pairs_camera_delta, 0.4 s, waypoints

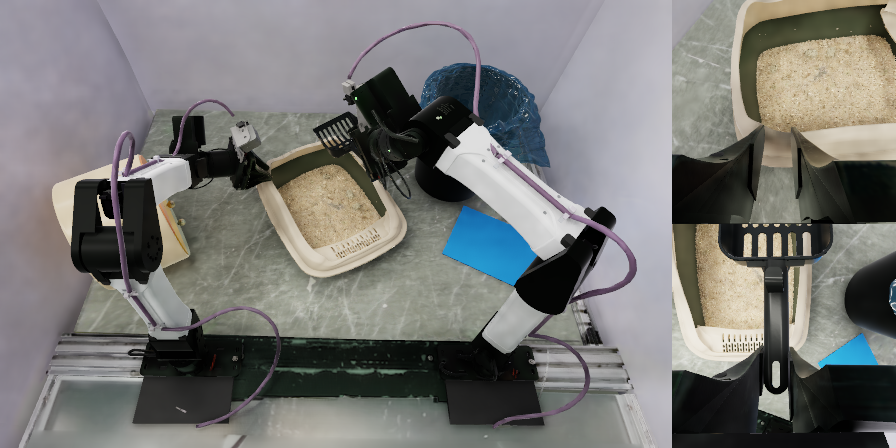R 75 -110 754, -22 -10 97, 88 -46 15, 22. L -164 -125 923, 85 -14 51, 39 82 -42, 26. Camera 848, 2 -54 -84

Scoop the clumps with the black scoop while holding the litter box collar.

R: position x=-41 y=+54 z=+48 rotation rx=-9.8 ry=-1.9 rz=-4.5 grip=-22 | L: position x=-4 y=+24 z=+15 rotation rx=-6.3 ry=-1.8 rz=-0.4 grip=+1
